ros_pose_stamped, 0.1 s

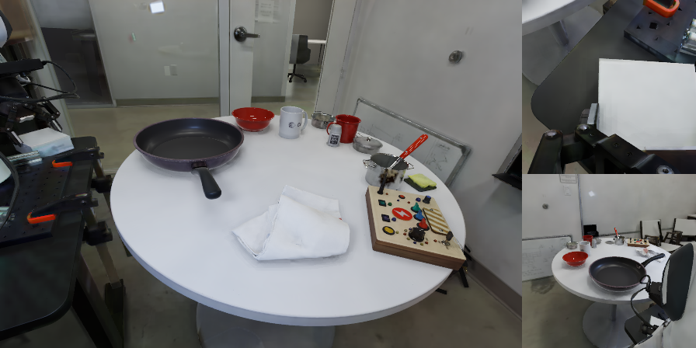R 79 212 55, 39 -46 -80, -80 -61 -4, 88. Camera 321 -599 368, 39 76 -52, 90 -42 6
pose: {position: {x: 0.0790, y: 0.2120, z: 0.0551}, orientation: {x: 0.847, y: -0.426, z: 0.293, w: 0.126}}
gripper: {position: 0.0878}

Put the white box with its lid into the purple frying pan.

pose: {position: {x: 0.0850, y: 0.2124, z: 0.0489}, orientation: {x: 0.847, y: -0.419, z: 0.293, w: 0.146}}
gripper: {position: 0.0880}
